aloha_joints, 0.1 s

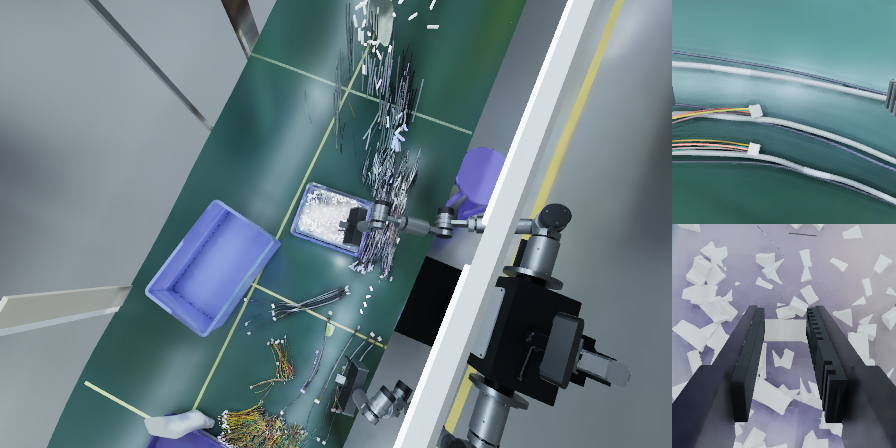R joints 154 -105 -89 -42 -8 82 1, 622 -143 76, 42 7 -91, 16 -99 0, 19. L joints -110 -85 107 -132 -7 134 -23, 392 401 124, 28 2 -96, 2 -100 -1, 92. Camera 573 20 1331, 6 -13 -99, -92 -39 0
[-1.912, -1.478, 1.874, -2.312, -0.131, 2.343, -0.405, 1.00, 2.689, -1.828, -1.547, -0.738, -0.145, 1.428, 0.018, 0.20]

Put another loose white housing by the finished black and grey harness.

[-1.912, -1.478, 1.874, -2.312, -0.131, 2.343, -0.405, 1.00, 2.689, -1.828, -1.546, -0.739, -0.145, 1.429, 0.018, 0.00]
